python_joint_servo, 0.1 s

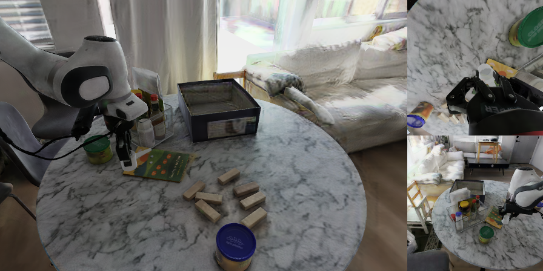R joints -9 19 7 -123 -3 144 45, 573 -16 86, 1 1 -100, 71 70 1, 46. Camera 222 -531 569, 68 47 -57, 57 -82 0
arm.servo_j([-0.150, 0.336, 0.120, -2.149, -0.058, 2.517, 0.791])
arm.gripper.move(0.046)

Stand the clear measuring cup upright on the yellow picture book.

arm.servo_j([-0.142, 0.436, 0.085, -1.988, -0.051, 2.448, 0.885])
arm.gripper.move(0.006)
